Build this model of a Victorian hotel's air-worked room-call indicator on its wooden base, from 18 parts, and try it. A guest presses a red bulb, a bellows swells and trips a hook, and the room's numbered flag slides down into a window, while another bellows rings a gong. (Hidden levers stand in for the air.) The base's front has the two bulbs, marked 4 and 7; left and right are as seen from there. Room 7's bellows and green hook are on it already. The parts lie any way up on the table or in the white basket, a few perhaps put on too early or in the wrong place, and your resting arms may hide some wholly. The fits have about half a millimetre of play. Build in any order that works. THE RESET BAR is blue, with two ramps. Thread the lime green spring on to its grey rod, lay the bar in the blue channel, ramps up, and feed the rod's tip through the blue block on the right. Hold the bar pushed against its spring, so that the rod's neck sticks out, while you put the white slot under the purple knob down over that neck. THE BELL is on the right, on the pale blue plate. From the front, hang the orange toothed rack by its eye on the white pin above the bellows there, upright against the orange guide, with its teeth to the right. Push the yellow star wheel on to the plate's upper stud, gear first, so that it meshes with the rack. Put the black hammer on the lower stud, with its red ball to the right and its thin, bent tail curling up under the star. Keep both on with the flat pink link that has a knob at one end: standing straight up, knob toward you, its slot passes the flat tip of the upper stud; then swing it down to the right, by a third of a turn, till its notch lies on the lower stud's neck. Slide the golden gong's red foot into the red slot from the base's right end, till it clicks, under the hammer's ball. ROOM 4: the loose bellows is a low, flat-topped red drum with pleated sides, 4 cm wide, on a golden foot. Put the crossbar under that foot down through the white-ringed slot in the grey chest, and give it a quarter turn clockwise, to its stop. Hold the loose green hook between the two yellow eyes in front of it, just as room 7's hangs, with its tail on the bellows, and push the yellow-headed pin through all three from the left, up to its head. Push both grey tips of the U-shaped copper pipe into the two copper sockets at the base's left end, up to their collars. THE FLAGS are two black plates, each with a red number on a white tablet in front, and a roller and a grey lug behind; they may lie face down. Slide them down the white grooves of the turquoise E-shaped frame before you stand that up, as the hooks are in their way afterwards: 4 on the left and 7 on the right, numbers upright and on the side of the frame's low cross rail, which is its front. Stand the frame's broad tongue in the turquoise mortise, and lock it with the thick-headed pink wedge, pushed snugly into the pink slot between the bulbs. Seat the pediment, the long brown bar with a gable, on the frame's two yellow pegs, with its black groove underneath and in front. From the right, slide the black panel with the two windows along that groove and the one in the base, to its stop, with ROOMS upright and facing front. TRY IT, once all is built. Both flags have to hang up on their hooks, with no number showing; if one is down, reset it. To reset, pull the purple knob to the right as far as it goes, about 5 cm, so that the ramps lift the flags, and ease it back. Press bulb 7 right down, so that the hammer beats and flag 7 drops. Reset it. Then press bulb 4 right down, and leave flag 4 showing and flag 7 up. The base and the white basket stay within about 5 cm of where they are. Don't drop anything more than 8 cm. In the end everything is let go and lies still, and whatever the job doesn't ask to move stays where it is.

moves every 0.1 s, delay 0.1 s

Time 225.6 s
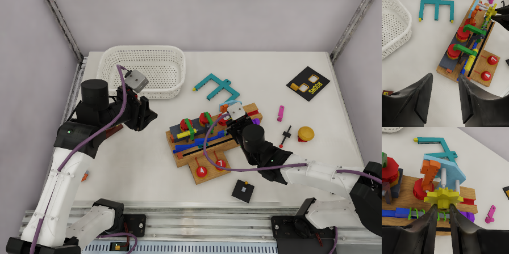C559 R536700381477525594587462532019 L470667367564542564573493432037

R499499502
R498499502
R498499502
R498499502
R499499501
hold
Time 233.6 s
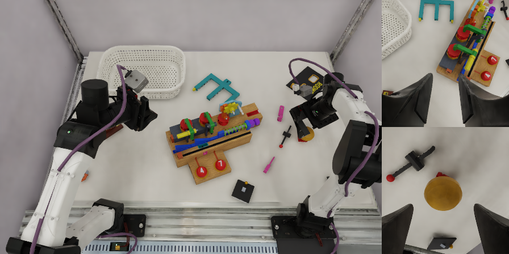C559 R603725380489597523589500545089 L470667367564542564573493432037

R497521510
R498519509501500499500
R499513508
R500507508
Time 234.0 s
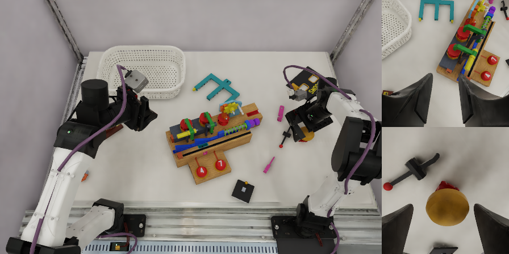C559 R602731381488597522589500547089 L470667367564542564573493432037

R501504507
R502503506
R502503506
R502503505
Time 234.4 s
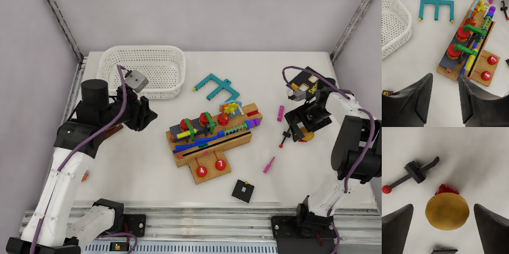C559 R602731381488597522588500547089 L470667367564542564573493432037

R501502504
R501502502501501499460
R501501501500501499460
R501501500500501499466
